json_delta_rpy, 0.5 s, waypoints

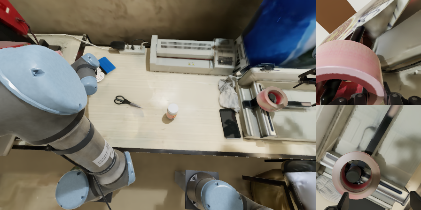R 391 -596 260, 1 1 -100, -85 -52 -2, 88. L 368 549 137, -45 82 -36, 78 17 -60, 25. Camera 101 -28 766, 38 2 -92, 7 -100 1

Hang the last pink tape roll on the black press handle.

{"right": {"position": {"x": 0.0, "y": 0.0, "z": 0.2}}, "left": {"position": {"x": 1.4, "y": 11.2, "z": -1.4}, "rotation": {"roll": 0.0, "pitch": 0.1, "yaw": 0.0}, "grip": 0.00}}
